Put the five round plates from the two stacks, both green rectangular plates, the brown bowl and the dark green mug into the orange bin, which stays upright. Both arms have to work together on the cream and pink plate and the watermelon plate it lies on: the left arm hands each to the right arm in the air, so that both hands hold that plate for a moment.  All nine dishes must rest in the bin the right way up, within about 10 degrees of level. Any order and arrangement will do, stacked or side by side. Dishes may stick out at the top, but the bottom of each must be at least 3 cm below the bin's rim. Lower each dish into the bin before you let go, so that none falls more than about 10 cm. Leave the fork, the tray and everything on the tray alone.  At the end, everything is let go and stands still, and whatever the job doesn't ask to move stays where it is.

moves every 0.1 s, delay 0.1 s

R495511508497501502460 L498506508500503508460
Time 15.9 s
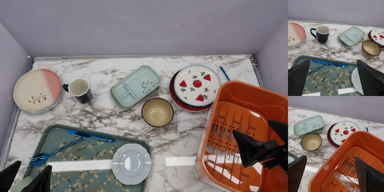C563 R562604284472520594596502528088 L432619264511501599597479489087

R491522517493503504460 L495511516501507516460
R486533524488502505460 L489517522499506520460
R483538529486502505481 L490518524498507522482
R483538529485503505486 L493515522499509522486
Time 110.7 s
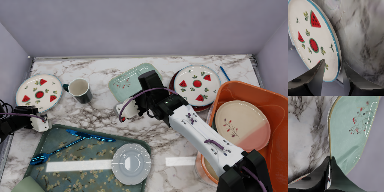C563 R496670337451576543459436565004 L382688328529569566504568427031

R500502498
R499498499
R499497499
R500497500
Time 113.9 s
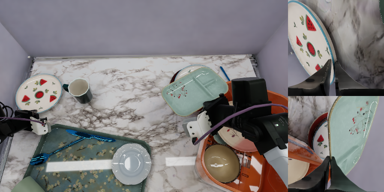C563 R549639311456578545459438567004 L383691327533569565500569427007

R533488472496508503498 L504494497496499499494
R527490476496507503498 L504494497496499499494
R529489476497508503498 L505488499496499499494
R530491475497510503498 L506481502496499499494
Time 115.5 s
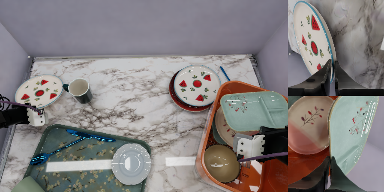C563 R588644292480575563494435576004 L386682328535573558506560420006

R510529502503503501498 L504457522511503506495
R506523504504501501498 L503459521511503506495
R504518504503500501498 L503460520511502506495
R504515504503500501498 L503460520511502506495
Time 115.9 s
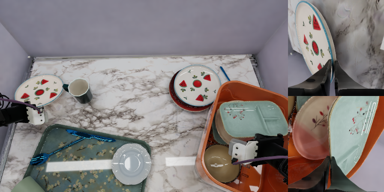C563 R590655290481575563497435576004 L386681329535574558506560420006

R503511503503500501498 L503461520511502506495
R502510502 L503461520511503506495
R501509501501500502498 L503461520511503506495
R501507501 L502463519511503506495
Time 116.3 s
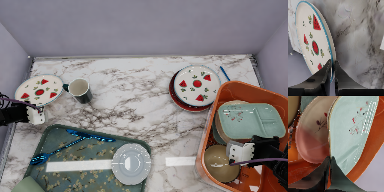C563 R591660290482575563497435576004 L387680329535574558506560420006

R501506500 L499466518511502505495
R501508500500500502498 L496473514510501504495
R500510498 L494484510507500503495
R500508499 L495495507504500502495
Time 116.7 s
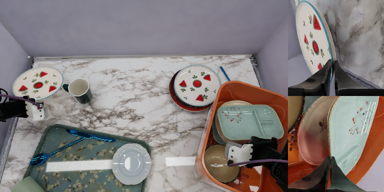C563 R591662290482575563497435576004 L388670333533570563502566425006

R500505500 L496502504
R501503500 L497504502
L497504502
L498505501
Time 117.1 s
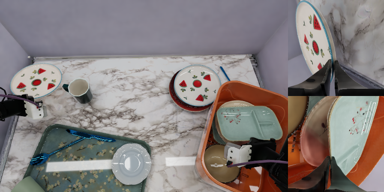C563 R590663290482575563497435576004 L387670334533569564501567426006

L499505501
L500506500
L500506500
R498501500 L500506499
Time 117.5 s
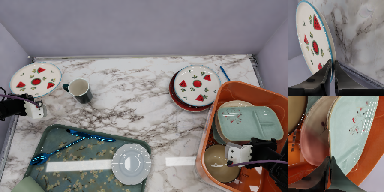C563 R591663290483575564498435576004 L387669334532569565501568427006

R497501501 L500506499
R497501501 L500506499
R498501501 L500505499
L501504499
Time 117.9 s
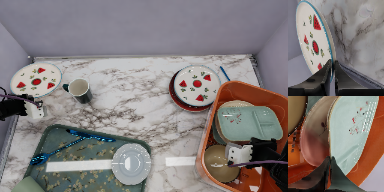C563 R591663290481575564498435576004 L387670334533569564501568426006

hold
hold
hold
hold
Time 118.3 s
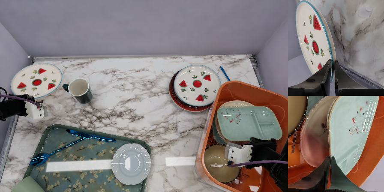C563 R591663290480575563498435576004 L387671334533570564501567426006

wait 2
R503504503 L504489494498500499495
R506508506501502498498 L508478489495500498495
R506512506500502498498 L515465487496501498495
R506513505500503498498 L520453486498502498495
R506511504500503498498 L525445486500503499495
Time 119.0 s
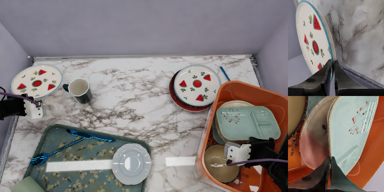C563 R591667291480575563498436576004 L388668332534571561502564423006

R505510503500503497498 L533443485502505499495
R505510501500503498498 L539444485504507499495
R504511499499503498498 L542451484504508498495
R504509498499503499498 L545460481503509497495
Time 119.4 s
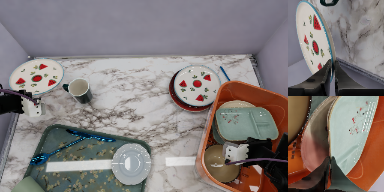C563 R592670291481575563498436576004 L396654330536570562497567426006

R503505499 L548466480503510496495
R503502499499502499498 L549472479503510495495
R503503497499502499509 L553478477503512495495
R503505494 L556484475502512494495
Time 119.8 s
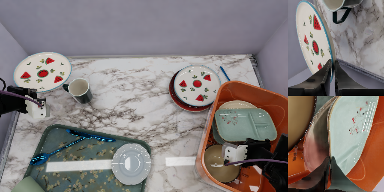C563 R592671291481575563498436577004 L407645328541567562491571430006

R503506492 L555489476501512494495
R502507491 L555492476501513493495
R501506491497502499500 L554492477502513493495
R501506491496502500500 L552493478502512493495
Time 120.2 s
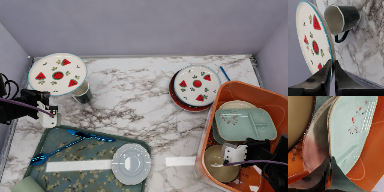C563 R592671292482574564498434575004 L422644322549566557484571432006

R501506490496502500515 L553493479503512493495
R501507490495502500515 L554493481504512493495
R501507489495502500512 L552494481505512493495
R500507487494502500500 L552496482504512493495
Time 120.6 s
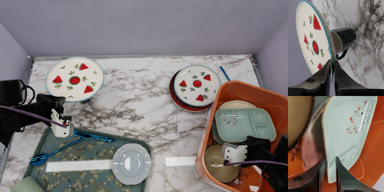C563 R592671292482574565498434575018 L436644318556564552478573435006

R500506485494502500500 L552496482504511493495
R500505483494501500500 L551497483504511493495
R500505482493501501500 L551497483504511493495
R500506481492501501500 L550497483504510494495
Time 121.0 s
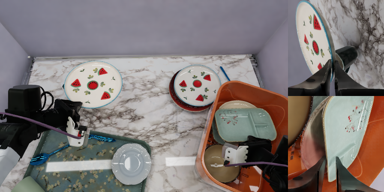C563 R592669291483573566497433574018 L451646313564561547473575439006

R498507481491501502500 L549497484503509494495
R497504479491501502500 L549497484503509494495
R497502476491501503500 L548497484503508495495
R497501474490502503500 L545497485503507495495
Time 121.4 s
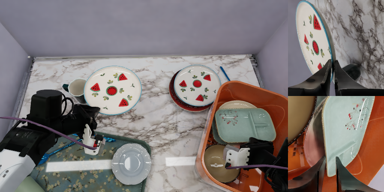C563 R592668289483574566497433574018 L466648309571559540469576443006

R486492479491499504500 L545496485503506496495
R473485484491495505500 L544496486502505497495
R471486487491494505500 L533495491502502498495
R465487489491492505500 L524496494502500498495
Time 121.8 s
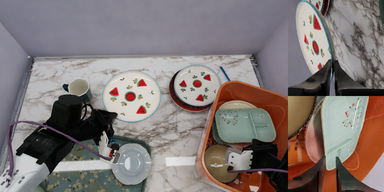C563 R589661288481573566494432573018 L480647304576556533465578447006

R463490488491491506500 L517498497501499499495
R458488490491489506500 L515499498
R469493489491493506500 L512500499
R468492490492492506514 L508500500
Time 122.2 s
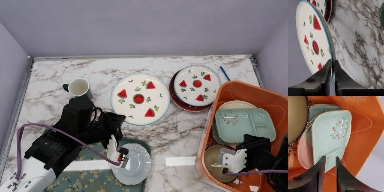C563 R578654290472571564486431571018 L485647302576556532465578448006

R467493491491490506514 L504500502501499499495
R459490493491487505510 L501500503
R467494492491490505500 L501500503
R467497492491489505500 L501500503
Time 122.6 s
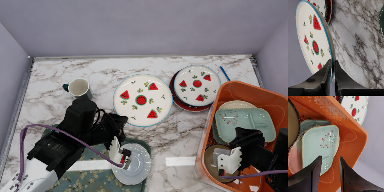C563 R569647292462569562479429567032 L486647302576556532465578448006

R466499492490489505500 L501501503
R460495495490486504500 L501502502
R455492497491484504500 L500503500
R454494496492484504500 L500504499
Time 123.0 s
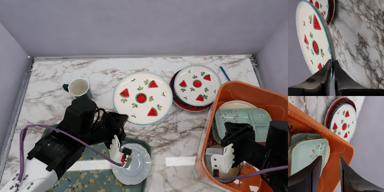C563 R558642294452567557473428563032 L486646303577554534467579449006

R456497495491484504500 L500504498
R455500495491484503500 L501503498
R455500497492484503500 L501502498
R454501497492484502500
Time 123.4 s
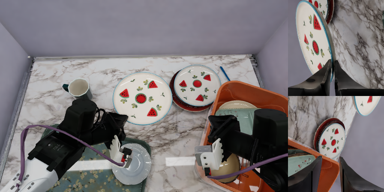C563 R545638297441565548466426558032 L486647302576555534466579448006

R453503496492485502500
R455504497493486501500
R459506496493488501500
R469506496494491500500
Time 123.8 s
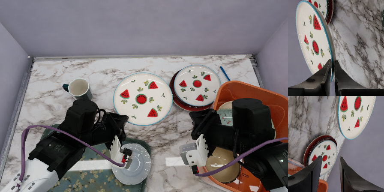C563 R531637298433564538459426554032 L486647302576555534466579448006

R475507496494493500500
R478507496494495500500
R480508495494495500500
R481508495494496500500
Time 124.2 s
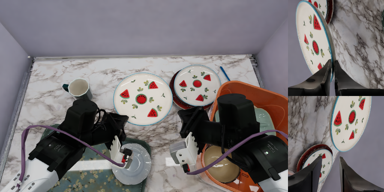C563 R524637299431564534456426551032 L486647302576555534466579448006

R485508495494497499500
R487508494494498499500
R489510494493498499500
R490512494493498499500
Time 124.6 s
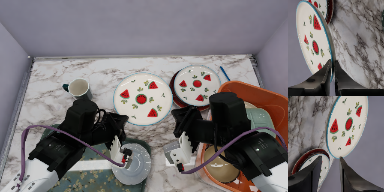C563 R520637300429563532455425548032 L486647302576555534466579448006

R490513494492498498500
R491512493492499498500
R493510492493499498500
R496508492493500499500
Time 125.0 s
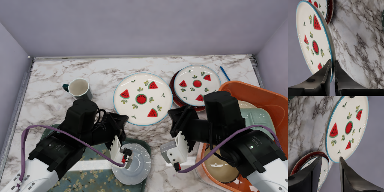C563 R518638300429564530454426548032 L486647302576555534466579448006

R498508493493500499500
R499508493493500498500
R498509492493500498500
R499509492493500498500
